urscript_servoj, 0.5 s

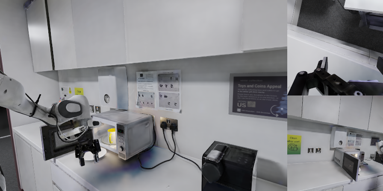R joints -3 -27 -6 -147 -29 110 -8, 340 -154 158, -17 -40 -90, -24 90 -36, 88. Camera -82 -803 580, 79 59 -14, 60 -80 -4
servoj([-0.0552, -0.4781, -0.1007, -2.5580, -0.5018, 1.9120, -0.1392])
rq_move(0)

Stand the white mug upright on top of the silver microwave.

servoj([0.0313, -0.3483, -0.0555, -2.5726, -1.0198, 1.9786, -0.1778])
